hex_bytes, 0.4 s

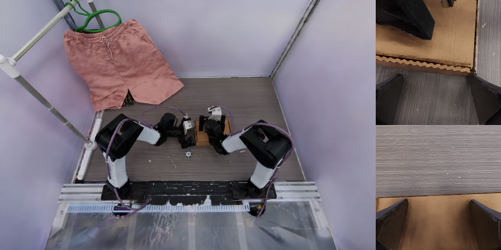R 115 806 481, 0 35 94, 100 0 0, 78. L 16 835 404, 89 43 16, 19 -1 -98, 88. Camera 855, -1 87 49, 100 1 0

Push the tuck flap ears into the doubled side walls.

8018058007FF80180023380A80E805800800800074
